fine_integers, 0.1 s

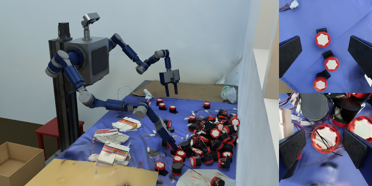R 694 -310 54, 51 25 -82, 44 -90 0, 61. L 543 249 146, 21 -15 -97, -57 -82 0, 75. Camera 982 -1680 868, -32 88 -34, 94 34 0
69432,-31018,5357,-28001,-6434,-8746,6063,54347,24921,14587,29015,-9051,3804,7477

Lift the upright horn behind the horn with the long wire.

69933,-30717,4536,-27964,-6368,-8812,6040,54350,24926,14583,29020,-9055,3806,7354
